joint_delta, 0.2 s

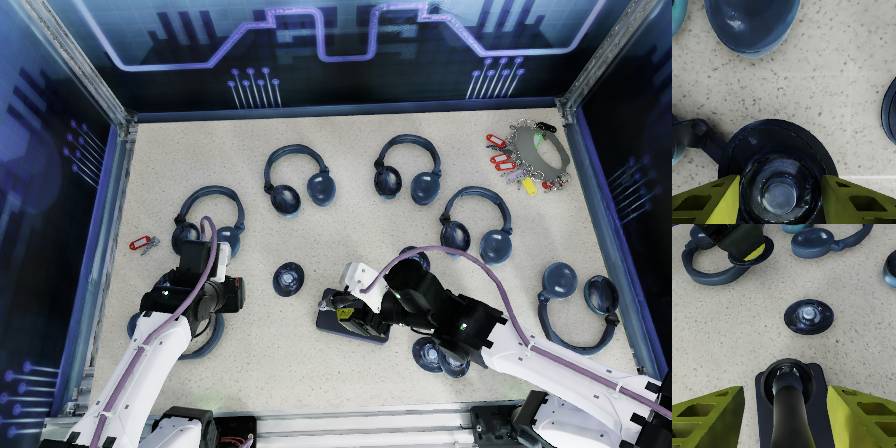R joints 51 79 47 -7 -14 -6, 221 23 152, 29 74 -61, 91 -41 -7, 43. L joints -9 73 43 -40 -3 -8, 268 273 74, 34 0 -94, -1 -100 -1, 44. Camera 38 42 917, 40 0 -92, -4 -100 -1

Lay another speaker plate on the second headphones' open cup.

R500500500500500500501 L557553553534534547476
